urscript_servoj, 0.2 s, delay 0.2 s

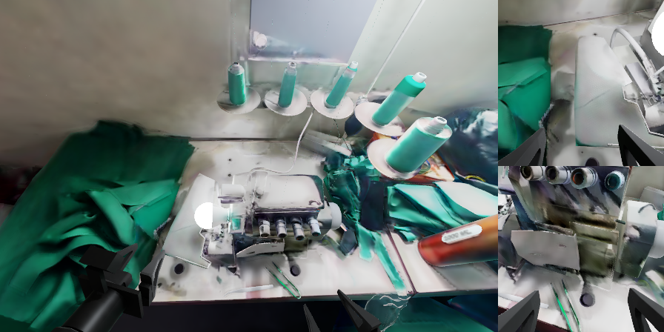R joints 3 -43 52 125 -36 -14 -44, 410 -49 164, 89 27 -37, 30 -95 3, 72. L joints -21 34 2 -120 32 35 1, 504 304 188, 83 -22 -51, -25 -97 0, 59. Camera 426 116 619, 56 -5 -83, -2 -100 4
servoj([0.0575, -0.7536, 0.9131, 2.1760, -0.6205, -0.2380, -0.7737]) # right
rq_move(50) # right
servoj([-0.3740, 0.5944, 0.0400, -2.0881, 0.5529, 0.6116, 0.0134]) # left
rq_move(88) # left

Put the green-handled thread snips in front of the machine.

servoj([0.1775, -0.6936, 0.8443, 2.2022, -0.5064, -0.1839, -0.7949]) # right
rq_move(28) # right
rq_move(84) # left
